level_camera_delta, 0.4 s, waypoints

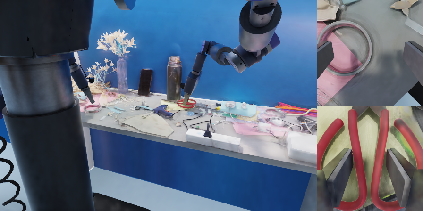R 149 400 1084, -23 96 17, 38 -7 92, 33. L -332 346 985, 32 94 14, 38 1 -93, 70. Camera 426, 0 36 93, 100 0 0

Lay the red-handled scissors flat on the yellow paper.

R500502499500500500480 L500500500500500500501
